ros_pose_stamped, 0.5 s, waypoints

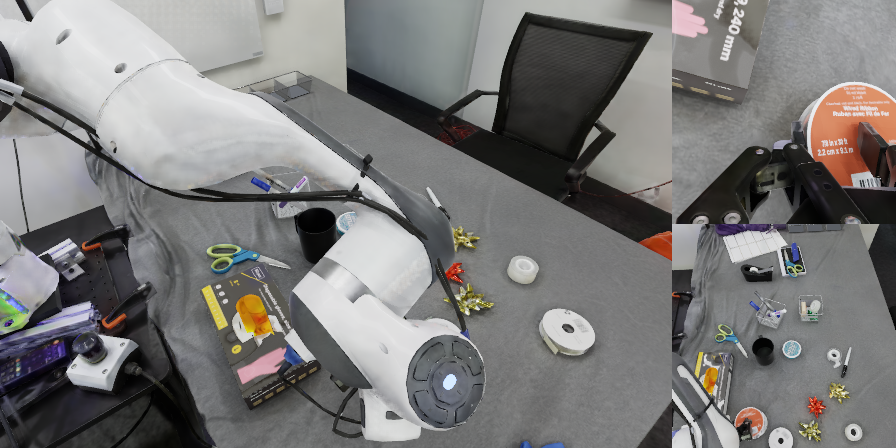R 458 -464 58, 17 56 -81, 96 8 26, 45. Camera 264 -721 618, 40 62 -67, 82 -57 -5
pose: {position: {x: 0.4579, y: -0.4644, z: 0.0576}, orientation: {x: -0.613, y: -0.726, z: -0.285, w: 0.122}}
gripper: {position: 0.0448}

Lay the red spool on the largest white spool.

pose: {position: {x: 0.4642, y: -0.4672, z: 0.0531}, orientation: {x: -0.614, y: -0.726, z: -0.282, w: 0.126}}
gripper: {position: 0.0047}
